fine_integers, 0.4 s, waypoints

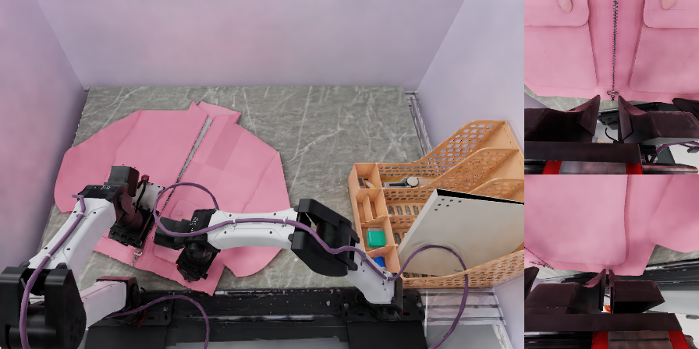R 80 165 28, 6 17 -98, -44 -88 -18, 7. L 156 307 53, 15 0 -99, -34 -94 -5, 37. Camera -177 8 937, 52 -3 -86, -2 -100 2
7985,16534,2844,-28821,6837,-246,681,15611,30749,5291,-30617,5415,-2282,3703

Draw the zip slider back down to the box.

8080,15526,26,-29400,6974,-432,0,15355,30458,4780,-30740,5349,-2149,3620
